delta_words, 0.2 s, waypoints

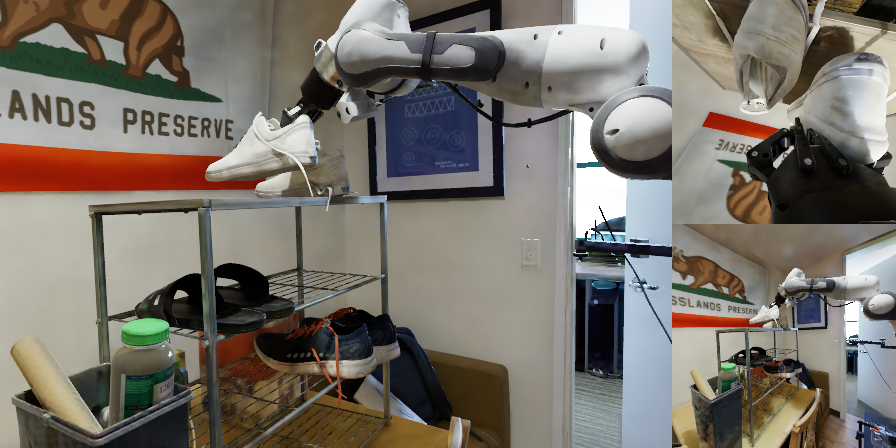R -106 -130 937, -60 63 49, -46 23 -86, 9. Camera 621, 0 6 100, 100 2 0

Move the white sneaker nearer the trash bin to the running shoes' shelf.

R away 1 tipaway 0 close 9
